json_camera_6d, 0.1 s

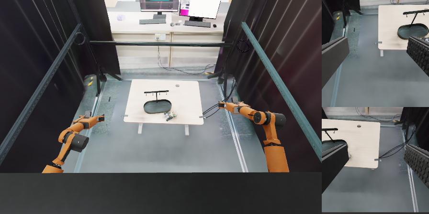R 393 -28 929, 0 -22 98, 100 -3 -1, 72. L -390 49 936, 0 -22 98, 100 3 1, 73. Base. Camera 1334, -1 -58 -82
{"right": {"position": [0.393, -0.028, 0.929], "rotation": [-0.029, -0.975, -0.219, 1.000, -0.029, -0.006], "gripper": 0.072}, "left": {"position": [-0.390, 0.049, 0.936], "rotation": [0.028, -0.976, -0.216, 1.000, 0.027, 0.007], "gripper": 0.073}, "base": [0.000, 0.000, 0.000]}

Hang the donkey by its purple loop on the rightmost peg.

{"right": {"position": [0.393, -0.028, 0.929], "rotation": [-0.029, -0.975, -0.219, 1.000, -0.029, -0.006], "gripper": 0.072}, "left": {"position": [-0.391, 0.049, 0.936], "rotation": [0.028, -0.976, -0.216, 1.000, 0.027, 0.007], "gripper": 0.073}, "base": [0.002, 0.000, 0.000]}
